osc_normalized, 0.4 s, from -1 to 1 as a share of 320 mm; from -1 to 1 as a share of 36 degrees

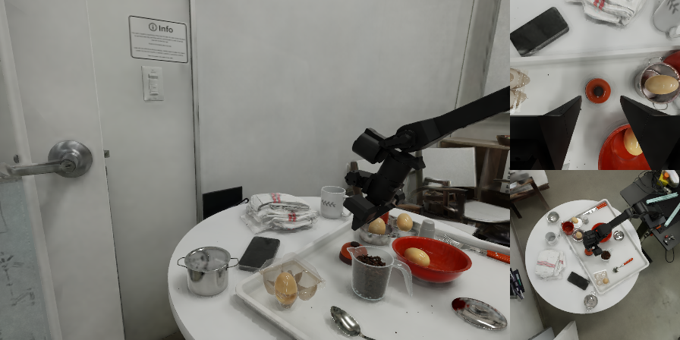R 537 16 111, 38 1 -93, 3 -100 0, 59. Camera 175 659 419, 75 -61 -25, -63 -78 2

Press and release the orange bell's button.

done
